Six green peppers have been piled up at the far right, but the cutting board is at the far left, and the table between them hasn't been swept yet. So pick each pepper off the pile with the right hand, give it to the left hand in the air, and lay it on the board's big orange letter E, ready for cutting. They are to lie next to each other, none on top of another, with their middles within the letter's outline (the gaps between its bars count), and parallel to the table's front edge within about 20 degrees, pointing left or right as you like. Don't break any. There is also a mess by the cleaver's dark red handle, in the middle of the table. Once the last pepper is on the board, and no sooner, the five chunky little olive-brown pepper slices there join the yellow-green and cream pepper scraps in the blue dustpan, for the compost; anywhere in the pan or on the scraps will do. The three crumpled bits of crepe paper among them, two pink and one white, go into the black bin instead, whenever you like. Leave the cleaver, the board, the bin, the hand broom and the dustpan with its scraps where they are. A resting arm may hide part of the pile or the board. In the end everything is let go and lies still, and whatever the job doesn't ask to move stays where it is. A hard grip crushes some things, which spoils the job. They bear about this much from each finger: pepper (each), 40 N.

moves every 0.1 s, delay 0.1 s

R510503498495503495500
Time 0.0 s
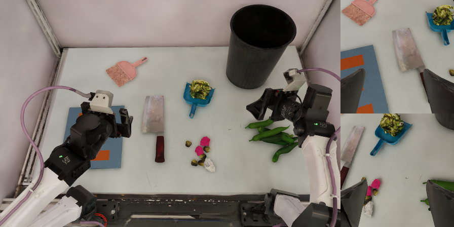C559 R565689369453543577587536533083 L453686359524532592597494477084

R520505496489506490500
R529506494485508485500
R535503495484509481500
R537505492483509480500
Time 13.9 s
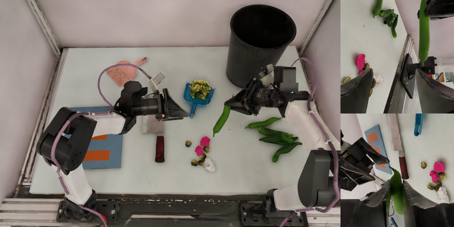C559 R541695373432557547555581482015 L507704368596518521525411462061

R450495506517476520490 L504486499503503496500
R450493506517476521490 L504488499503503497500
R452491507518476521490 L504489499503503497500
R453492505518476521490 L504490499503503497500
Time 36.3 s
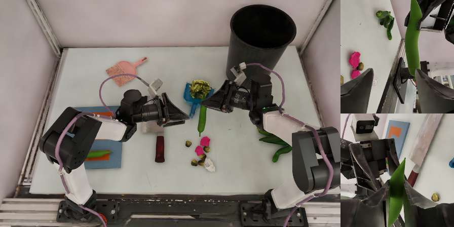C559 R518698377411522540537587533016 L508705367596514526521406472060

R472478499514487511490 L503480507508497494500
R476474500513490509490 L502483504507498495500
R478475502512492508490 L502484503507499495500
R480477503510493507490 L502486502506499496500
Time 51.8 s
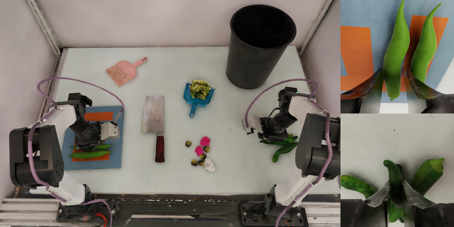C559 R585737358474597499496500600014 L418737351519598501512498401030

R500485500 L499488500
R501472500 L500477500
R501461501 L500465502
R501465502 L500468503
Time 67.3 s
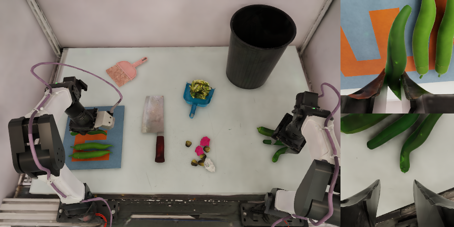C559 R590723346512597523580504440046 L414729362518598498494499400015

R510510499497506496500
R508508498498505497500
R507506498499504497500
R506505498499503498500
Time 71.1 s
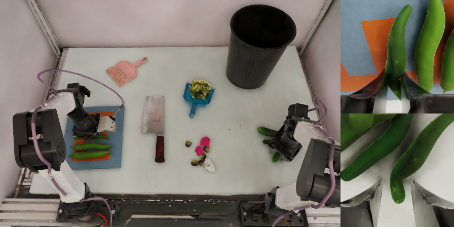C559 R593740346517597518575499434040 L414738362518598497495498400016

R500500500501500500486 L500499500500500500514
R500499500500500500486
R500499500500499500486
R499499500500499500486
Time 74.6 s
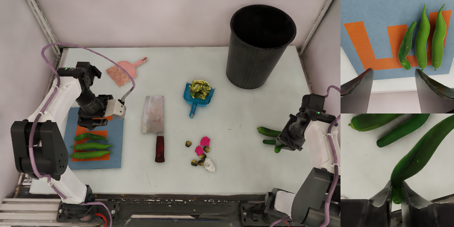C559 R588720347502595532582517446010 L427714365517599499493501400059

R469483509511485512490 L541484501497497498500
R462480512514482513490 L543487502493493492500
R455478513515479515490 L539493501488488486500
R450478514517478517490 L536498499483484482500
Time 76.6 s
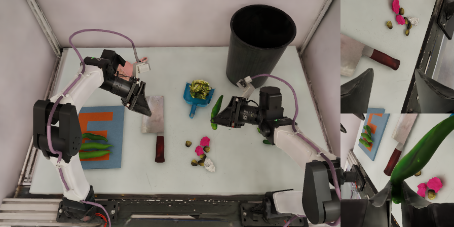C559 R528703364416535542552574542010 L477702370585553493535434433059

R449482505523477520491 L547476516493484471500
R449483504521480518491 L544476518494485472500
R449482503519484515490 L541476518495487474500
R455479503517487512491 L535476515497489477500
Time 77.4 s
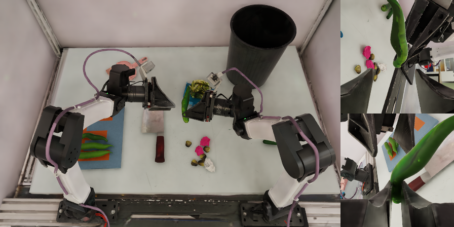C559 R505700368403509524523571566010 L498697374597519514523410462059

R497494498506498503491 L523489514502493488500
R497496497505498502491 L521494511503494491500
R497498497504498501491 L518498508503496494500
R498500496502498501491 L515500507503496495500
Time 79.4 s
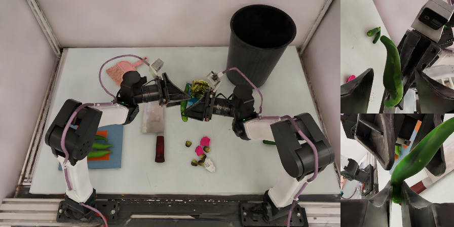C559 R504698368403505522519568571010 L509695379597506523514408464059

hold
hold
hold
hold
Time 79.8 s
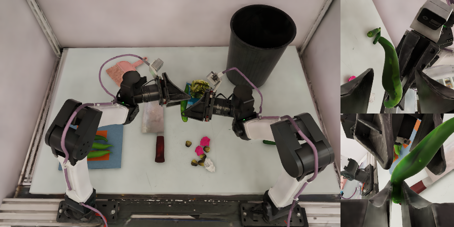C559 R504699368403505522520569570010 L509695379597505523514408463059

hold
hold
L501502500499500500493
L501503501499500500493
L501503501499500500486
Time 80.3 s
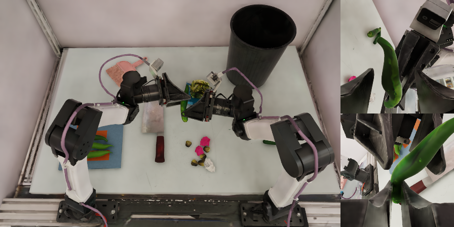C559 R504699368403505522520569570010 L509695379597505523514408462054

L501503502499500500486
L501503502499500500486
L501503502499500500486
L501503502499500500486
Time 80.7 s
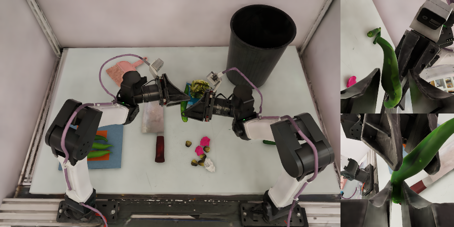C559 R504699368403505522520569570010 L509695379597505523514408462036

L501503502499500500486
L501502501499500500486
L500500501499500500486
L500499500500500500487
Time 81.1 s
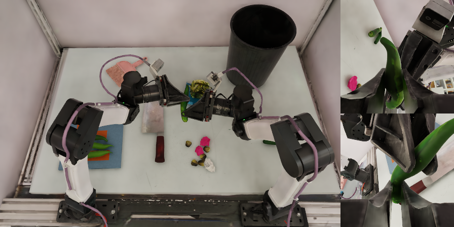C559 R504699368403505522520569570010 L509696380597506523514408463019

L500499500500500500489
L500499500500500500493
R500499500500500500537 L500499500500500500493
R500499500500500500537 L500500500500500500493
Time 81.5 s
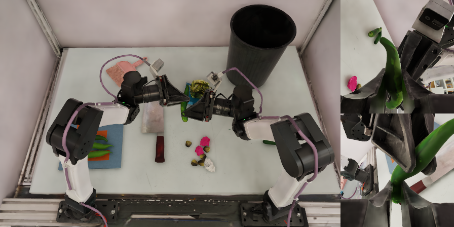C559 R504699368403505522520569570011 L509696380597506523514408463019

R500499500500500500532
hold
hold
hold
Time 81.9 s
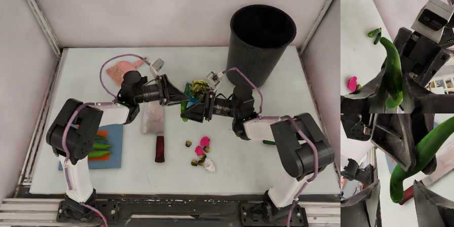C559 R504699368403505522520569570046 L510695380597506523514408463019

hold
R514500497501498496500 L487501497501502502490
R529500494502497493500 L474501494502504505490
R530499494502497493500 L472501493503504505490
R537502494504496488500 L464499491506506509490
R537510491503493483500 L460498487509509511490
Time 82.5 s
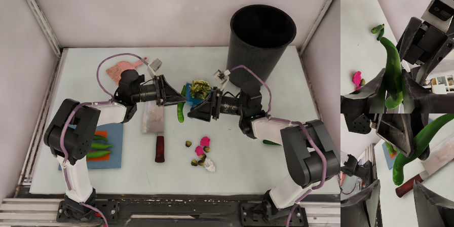C559 R512696367403510523524566571046 L505696380597509521517410461019

R533512490502492482500 L465500485508511512490
R538510492503491480500 L462500485509512513490
R541514489502490479500 L461501485509514514490
R537516487500490481500 L464503483508513513490
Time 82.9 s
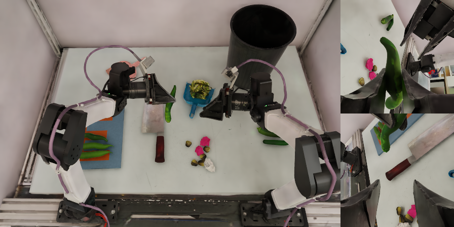C559 R523697368406526520532557576046 L495697379597520515525416451019

R540518485500490480500 L461503481508514513490
R542523484498489479500 L459506478507515514490
R538523487497491481500 L464504477506514512490
R542523489498491479500 L461506477505514512490
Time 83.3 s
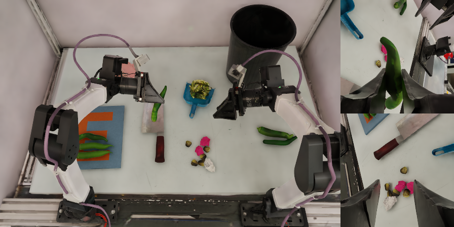C559 R533698368410540517536548580046 L486697379594531510531426441019

R544523489499490478500 L460514475503514513490
R538519491499491480500 L464515477501513511490
R542520495500491480500 L461516479502512513490
R543521494499490479500 L459515479503512514490
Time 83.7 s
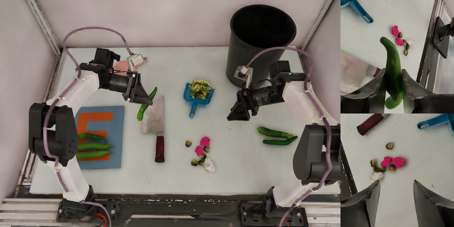C559 R546702367419558513541538583046 L475698377590543502532437430019

R539518497499491481500 L463512481502511512490
R542519498500491480500 L461512482503511513490
R544521497500491479500 L459513481503512514490
R539519497499492481500 L464511482502511512490
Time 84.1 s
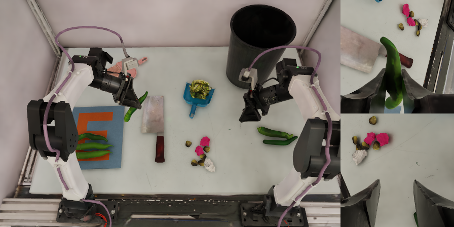C559 R557706368431571511541527587046 L465702375583555498533447421019

R542522500499492480500 L462511484503511513490
R543523501499492479500 L461512484504511514490
R538522500499492481500 L465511484502510512490
R541525501500492480500 L462512485503511513490
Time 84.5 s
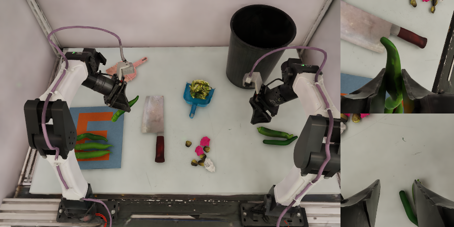C559 R568711369445583510541516590046 L456705374575566496531460414019

R541528501500492478500 L461512485504511513490
R537528501500492481500 L465510486503510512490
R536537500500492480500 L463512485503510513490
R534544500500492479500 L462514484503511514490
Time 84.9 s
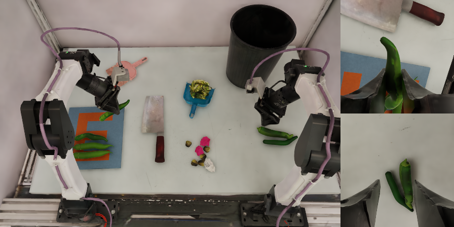C559 R577715369458590510538507592046 L447708374566575495528470409019

R530541500500493481500 L467512483502509512490
R521529502499495486500 L463517481503510513490
R514517504500497491500 L461519481506512515490
R508512503499498495500 L469513484505510511490
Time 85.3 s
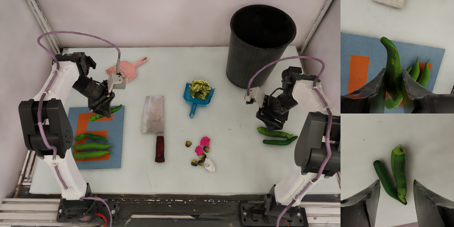C559 R584723369472596510535500594046 L438714373555583494522478405019

R505511499497498497500 L470513488507510512490
R503511496496498499500 L474513491507509511490
R502511495496498499500 L474517489507509511490
R501510495496498500500 L480511489504506508490
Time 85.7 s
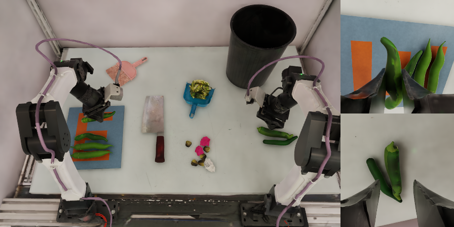C559 R585724370475596511534498594046 L430720372544590495514487402019

R501507496497499500500 L483509491504505507490
R500503498 L487508492504504506490
L489509490503504506490
L491508489502504505490
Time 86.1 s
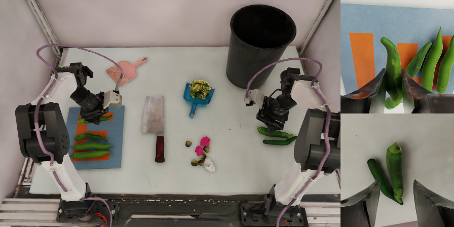C559 R585726370475597508533500594046 L426724372537593498510494401019

L492506490502503504490
L493506490502503504490
L493505489501503504490
L494505489501503504490
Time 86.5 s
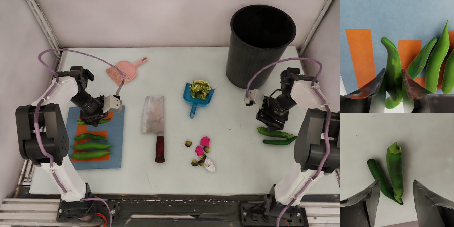C559 R585726370475597508533500594046 L424727371532595500507497400019

L495503489500502502490
L497501488
L499498488
L499497488
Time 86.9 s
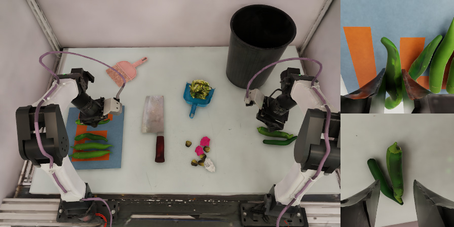C559 R585726370475597508533500594046 L423729372529596502505500400019

L499497486
L499497486
L500498487
L500499491
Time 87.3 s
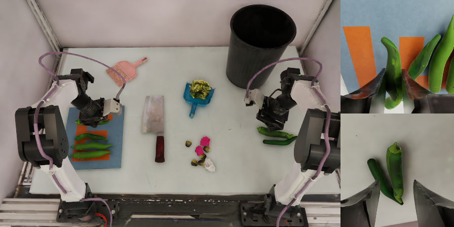C559 R585726370475597508533500594046 L423729371529596502504501400019

L501500492497500500490
L500501494
L500501496
L500501498
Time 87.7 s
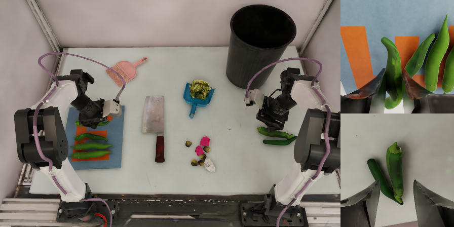C559 R585726370475597508533500594046 L423728369529596501504499400019

hold
hold
hold
R500512500500499500500 L499508500500498500490
R500521499 L499514501
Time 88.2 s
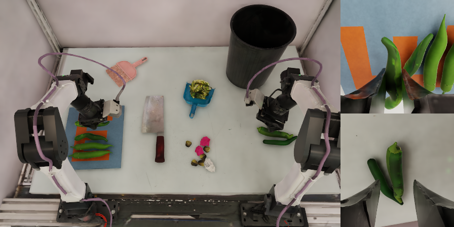C559 R585726369475597508533500594046 L423728369530596500504499400019

R500524498500498500500 L499515502
R500525500 L498514506502497500490
R500522504 L498514509502497500490
R500520505 L498515508501497500490
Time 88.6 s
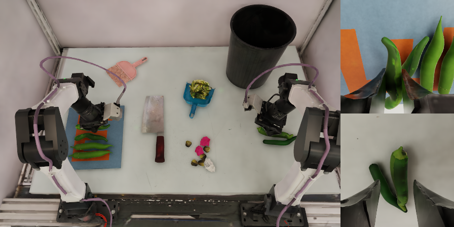C559 R585732368475597507533502594046 L423731367530596499504497400019

R500519504 L498514507
R501516503501498500500 L498514506
R501515503 L498514505
R500514503 L498514505
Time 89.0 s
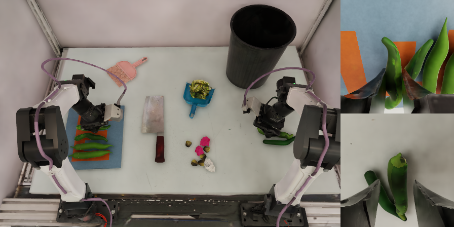C559 R585736368475597507532501595046 L423733368530596499504498400019

R500514502 L498514506
R500513501 L498513505
R500510501 L498511505500497500490
R500507501 L498509505
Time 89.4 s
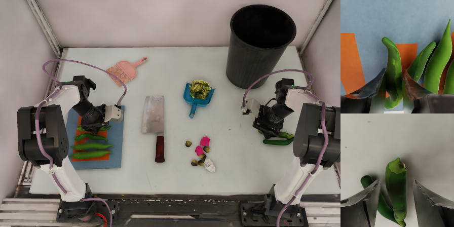C559 R585739369475597508532501595046 L423735368530596499504498400019

R499505500 L498508505
R500505500 L498508504
R499505499 L498508504
R500505499 L498507503
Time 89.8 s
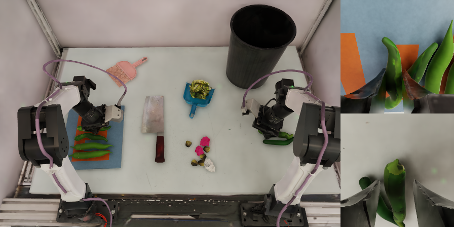C559 R585739369475597508532500595046 L423736368529596500505498400019

R499504499 L499504503
R500503499 L500501502
hold
hold
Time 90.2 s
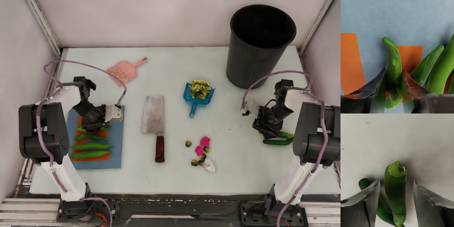C559 R585740369475597508531501595046 L423737369529596500507498400019

hold
hold
R499501500500499500493 L500499500500500500516
R499501500500499500493 L500499500500500500516
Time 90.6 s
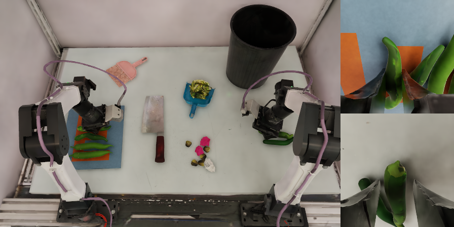C559 R585740369475597508531500595045 L423737369529596500507498400019

R499501499499499500486 L500499500500500500514
R500501498499500500486
R500500497498500500486
R500500498499501500486
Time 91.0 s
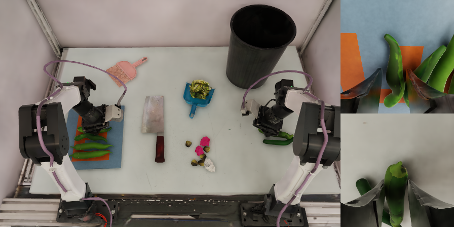C559 R586740370475597509530499595027 L423737369529596500507498400033

R500500498499501500486
R500500498499501500486
R500500498499501500488
R500500498499501500493
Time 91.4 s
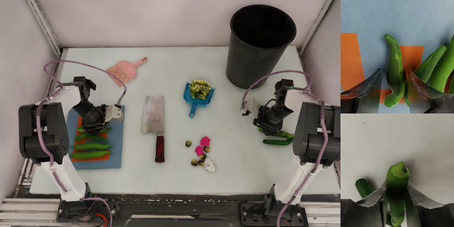C559 R586740370475597509530499595021 L423737369529596500507498400033

R500500498499501500493
R500493498499500500493 L500493501
R500486498 L500487501
R499474498 L500476501
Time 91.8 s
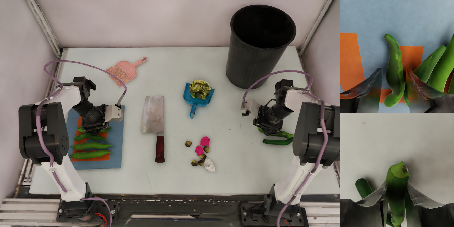C559 R586740370475597509530499595021 L423737369529596500507498400033

R499461498 L500466501
R500462503 L500470499
R501467507504500499490 L501477497
R501475507505500499490 L501486494
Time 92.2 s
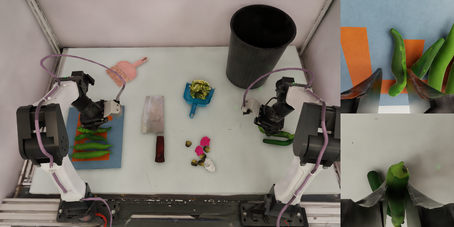C559 R585736368475597504530504595021 L422731371529596501507499400033

R501480506504500499490 L501492495
R501481508505500499490 L501492497
R501481510506500499490 L500492498
R501482510506500499490 L500492499
